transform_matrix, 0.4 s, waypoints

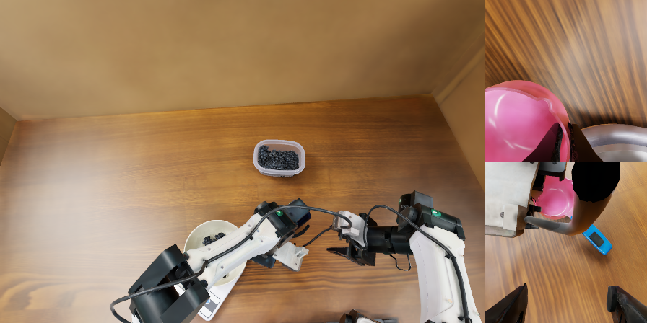R 214 -231 162, 22 66 -72, 95 -33 -1, 50. L 214 -61 60, -4 6 -100, -90 43 6, 5. Camera 71 -4 865, 47 -2 -88, -7 -100 -1
right matrix: 0.239 0.945 0.223 0.214 0.674 -0.327 0.662 -0.231 0.699 -0.007 -0.715 0.162; gripper: 0.050
left matrix: -0.431 -0.901 -0.037 0.214 -0.901 0.429 0.058 -0.061 -0.036 0.058 -0.998 0.060; gripper: 0.005

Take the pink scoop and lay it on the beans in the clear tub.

right matrix: 0.230 0.947 0.223 0.213 0.675 -0.320 0.665 -0.231 0.701 -0.003 -0.713 0.162
left matrix: -0.724 -0.690 0.007 0.227 -0.690 0.724 -0.004 -0.058 -0.002 -0.007 -1.000 0.119; gripper: 0.000
